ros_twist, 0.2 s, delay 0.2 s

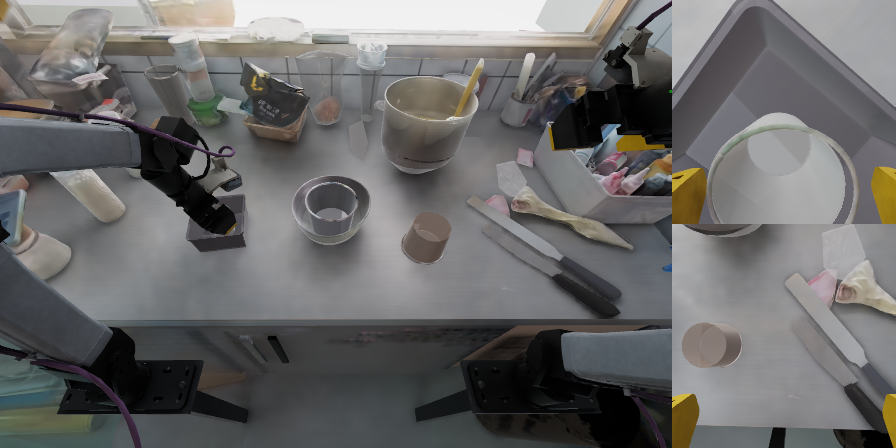R 269 -379 323, 47 1 -88, 2 -100 0, 93. L 335 267 67, 21 -21 -96, -67 -75 2, 81. Camera -75 1 568, 61 -1 -79, 0 -100 1

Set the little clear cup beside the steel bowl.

right_twist: {linear: {x: 0.000, y: 0.000, z: 0.000}, angular: {x: 0.00, y: 0.00, z: 0.00}}
right_gripper: {position: 0.093}
left_twist: {linear: {x: 0.000, y: 0.000, z: 0.000}, angular: {x: 0.00, y: 0.00, z: 0.00}}
left_gripper: {position: 0.059}
